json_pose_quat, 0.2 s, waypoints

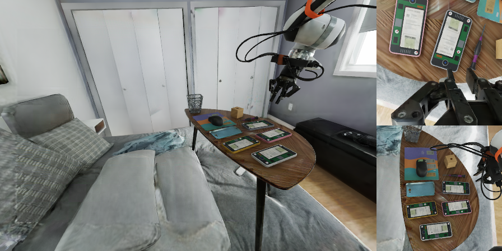R 555 -129 122, 6 37 -93, 96 23 15, 26. Camera 38 468 327, 87 -26 -42, -31 -95 -5
{"arm": {"position": [0.555, -0.129, 0.122], "rotation": [0.092, -0.598, -0.779, -0.167], "gripper": 0.026}}

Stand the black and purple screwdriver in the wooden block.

{"arm": {"position": [0.611, -0.128, 0.106], "rotation": [0.168, -0.702, -0.666, -0.189]}}
